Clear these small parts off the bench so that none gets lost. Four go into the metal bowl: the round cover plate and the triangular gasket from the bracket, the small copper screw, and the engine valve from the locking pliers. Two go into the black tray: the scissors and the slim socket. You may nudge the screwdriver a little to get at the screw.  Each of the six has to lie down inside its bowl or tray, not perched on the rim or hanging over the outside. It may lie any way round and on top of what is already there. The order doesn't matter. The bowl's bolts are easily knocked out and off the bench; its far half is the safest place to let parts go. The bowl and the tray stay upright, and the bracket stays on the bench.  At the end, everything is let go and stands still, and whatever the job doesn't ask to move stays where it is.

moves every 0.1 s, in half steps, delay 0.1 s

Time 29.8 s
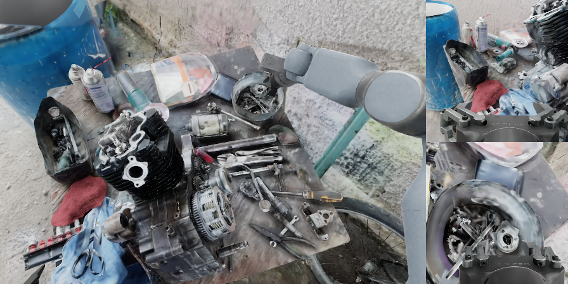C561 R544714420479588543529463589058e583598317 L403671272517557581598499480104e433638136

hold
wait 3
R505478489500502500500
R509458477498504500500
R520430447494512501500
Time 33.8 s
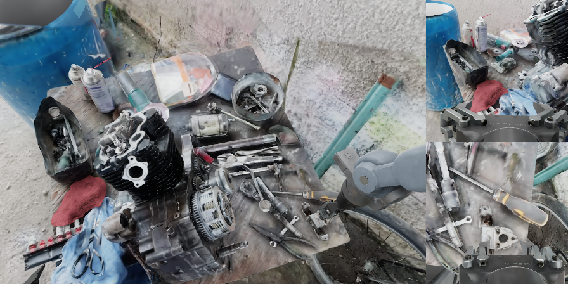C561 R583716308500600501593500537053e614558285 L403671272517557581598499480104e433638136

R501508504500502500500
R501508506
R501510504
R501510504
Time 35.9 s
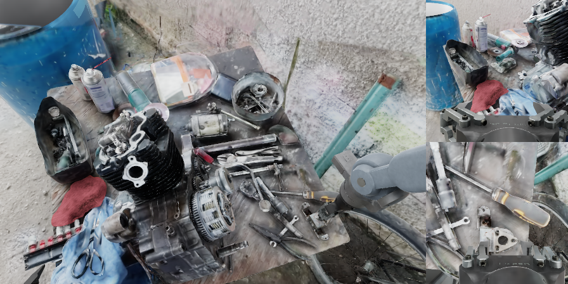C561 R584719308500600501593500536049e613560288 L403671272517557581598499480104e433638136

R498500500500500500481
R500500500500500500484
R500500500500500500484
R500500500500500500484
R500496500
R500494500
R500474500
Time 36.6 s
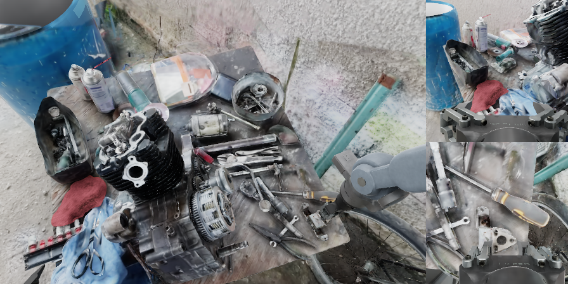C561 R584718308500600501593500536041e613560287 L403671272517557581598499480104e433638136

R500454500
R500452502
R500460502
R500478500
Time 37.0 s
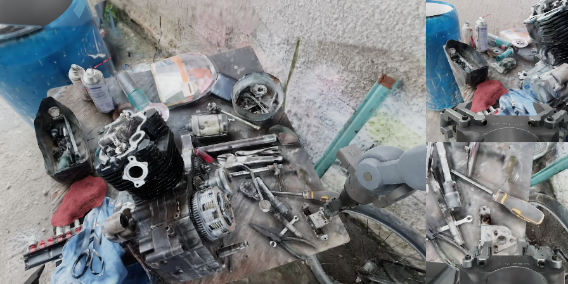C561 R584711308500600501593500536041e613555281 L403671272517557581598499480104e433638136

R500492502
hold
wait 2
R494496519502496500490
R489492539504492501490
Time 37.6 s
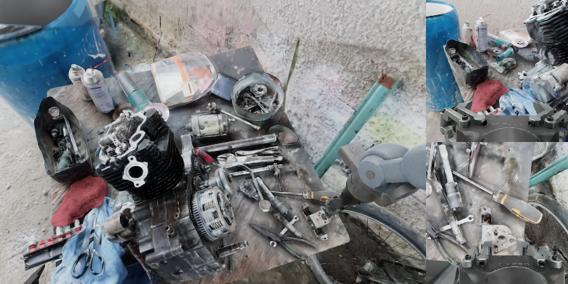C561 R583708308500600501593500537041e612553280 L403671272517557581598499480104e433638136

R477484583510482500490
R466478613516476500490e460498524
R457472636520472501490e453498528
R458470638519470498490
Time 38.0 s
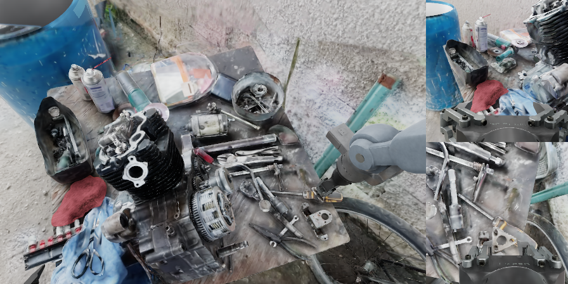C561 R578705325498600509587497549041e608553283 L403671272517557581598499480104e433638136

R458470642519472498490
R455470644520472501490
R457470644520470501490
R457470644520470501490e455518535
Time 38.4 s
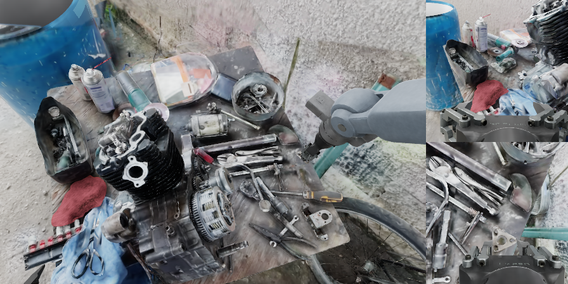C561 R568698355495597522572488568041e600556290 L403671272517557581598499480104e433638136

R455468646520472501490e452520538
R457468644520472501490
R462476633518474500490
R464482621516478500490
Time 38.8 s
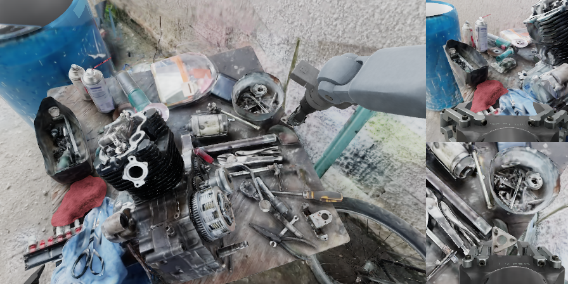C561 R559693382489594533556479580041e593561297 L403671272517557581598499480104e433638136

R469492602512482501490
R475500585512484501490e494546534
R479512575510486500490e500550535
R476520568508488502490
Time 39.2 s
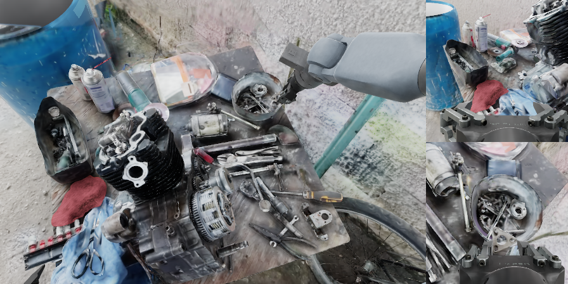C561 R553693398485591538547473584041e589568303 L403671272517557581598499480104e433638136

R478528569508490500490
R477534565508490500490
R479544557506492499490e493568533
R484550552506494499490e497572532
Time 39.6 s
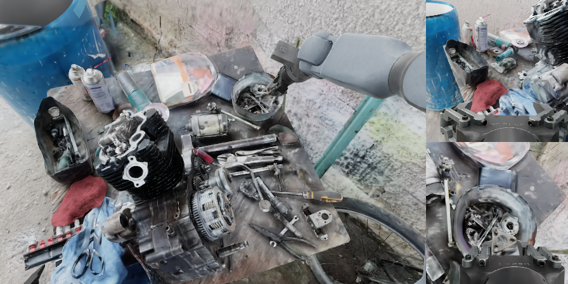C561 R548699410481589541540469586041e586579310 L403671272517557581598499480104e433638136

R484556544503496503490
R487560538502496500490
R489546530
R493534523502498500490
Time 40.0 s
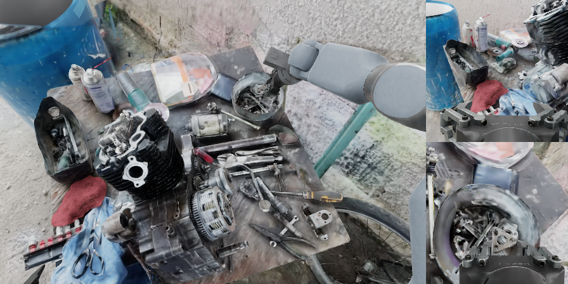C561 R545712418480589542537467587041e583593316 L403671272517557581598499480104e433638136

R496514516504498501514e509526506
R501506506502500500513e512512503
R502500502500500500510
hold
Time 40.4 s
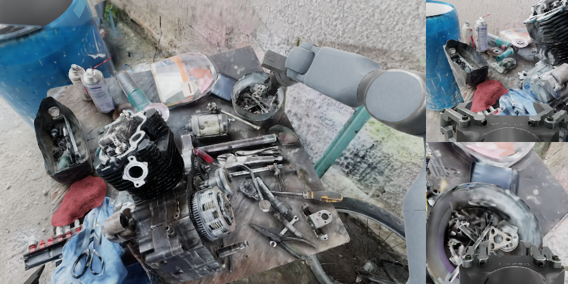C561 R544714420479588543536466587051e583597317 L403671272517557581598499480104e433638136

hold
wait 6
R504480491500496500500
R507458479498490500500
R505432452497474497500
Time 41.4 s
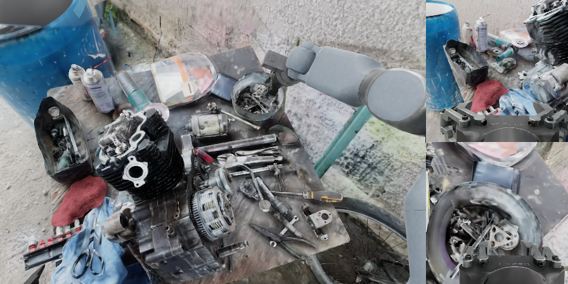C561 R545712419479588542534466588053e584595316 L403671272517557581598499480104e433638136

R498420426495462497500
R483440402491450496500e542430467
R470464389489442493500e533448471
R456486386487440493492
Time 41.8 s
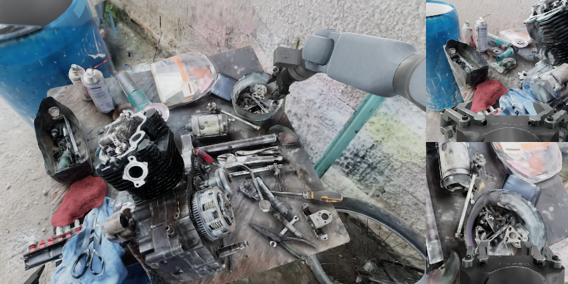C561 R544698400470591527498471596053e590580310 L403671272517557581598499480104e433638136

R450494392487438493492
R452508395489438493489
R454514397489440493493e492498500
R454514397487440493491e491504504
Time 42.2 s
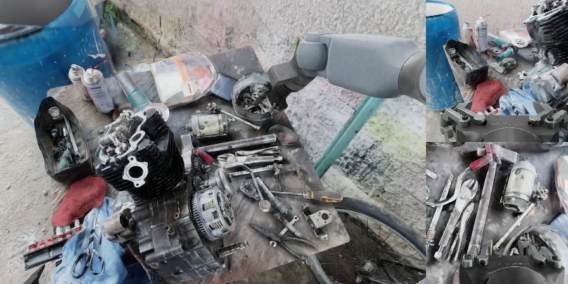C561 R535699379468595505454480587041e589576308 L403671272517557581598499480104e433638136

R447514400489438495494
R447518398489438493490
R448520394487438493492
R454522405489446493490e487526513
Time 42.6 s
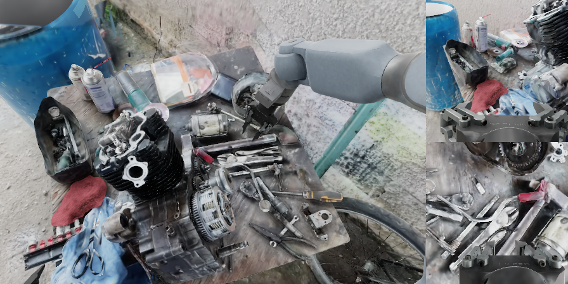C561 R527702361474596487423488563032e584577309 L403671272517557581598499480104e433638136

R460526415491452494494e500536516
R459532417490458498500
R461538419491458496500
R469550429493466496500e489550520
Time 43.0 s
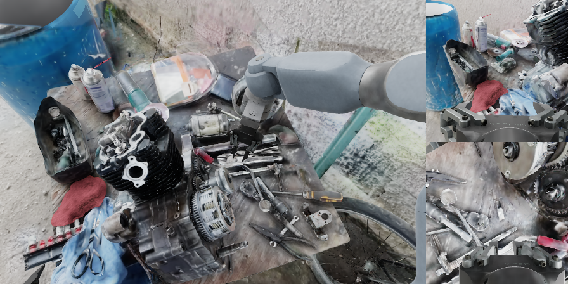C561 R518709343487595473404496529025e580584313 L403671272517557581598499480104e433638136

R474558441494474499500e505566524
R485552458494486501500
R489538475498492500500
R494516492e513528507
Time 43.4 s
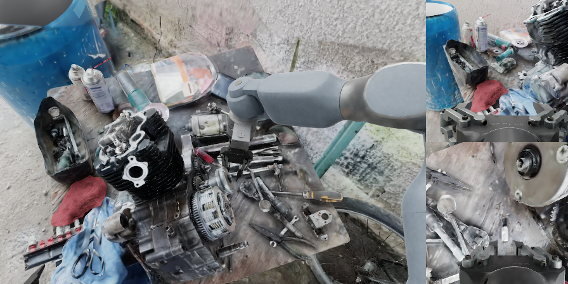C561 R515718335492595469402498517025e579592316 L403671272517557581598499480104e433638136

R497504497e517520506
R497498497
R497498497
hold
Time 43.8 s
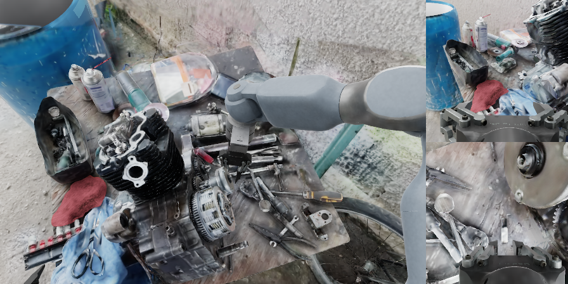C561 R515720334493595469401498516025e580595317 L403671272517557581598499480104e433638136

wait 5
R500502500
R500506498
R501510496e517526506
R501512496e523534507
R498512491
R497510495498498502500
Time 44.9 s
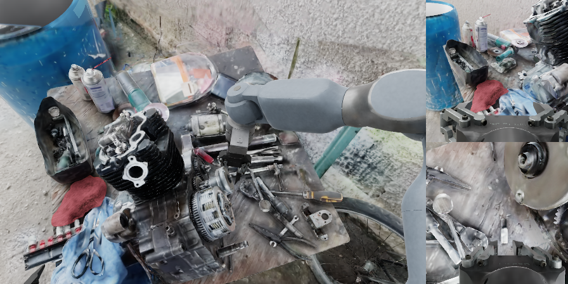C561 R515721334492595469401497516025e583599317 L403671272517557581598499480104e433638136

R501510496
R500512498e514524503
R500510498e518526504
R501510496
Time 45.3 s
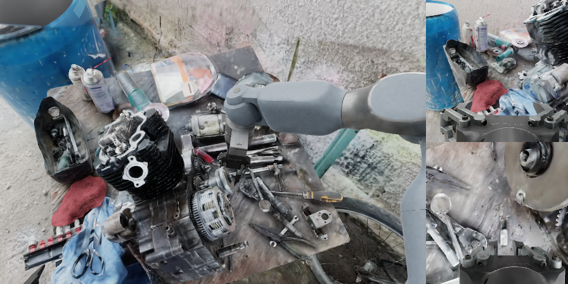C561 R515722333492595469401497515025e584601318 L403671272517557581598499480104e433638136

R500510498
R500510498
R500510498
R500512498e512524503
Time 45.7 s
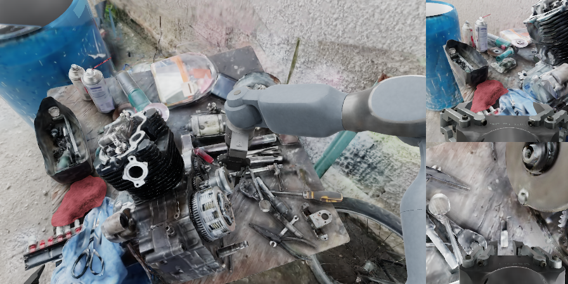C561 R515724332492595468401497516025e585604318 L403671272517557581598499480104e433638136

R501512496500498500500e514526503
R499510494
R498508498
R500508498
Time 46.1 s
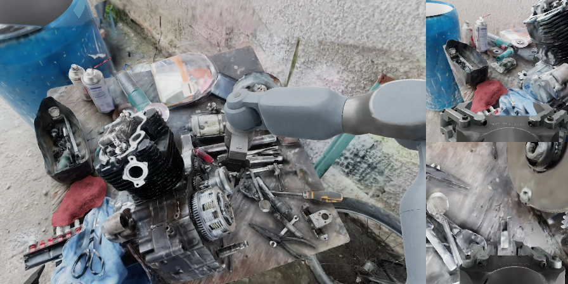C561 R514725332492595468401497515025e587607318 L403671272517557581598499480104e433638136

R500508500
R500508500e508518502
R500510500e510522500
R500510500
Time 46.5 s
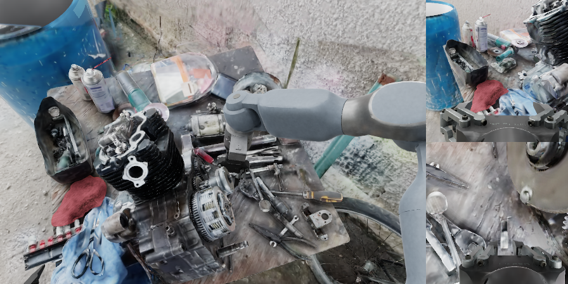C561 R514727332492595468401497514025e587609318 L403671272517557581598499480104e433638136

R502510502
R500500500
R500500500
hold
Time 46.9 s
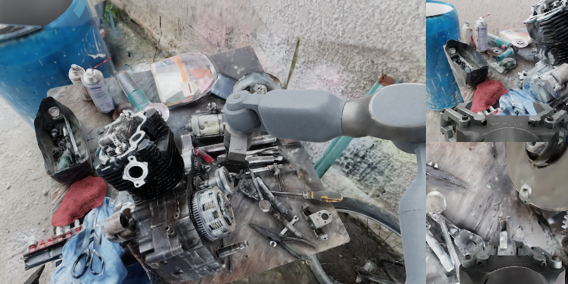C561 R514727332492595468401497515025e587610318 L403671272517557581598499480104e433638136

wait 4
R500504500
R500504500500500500475
R500502500500500500475
R500502500500500500485
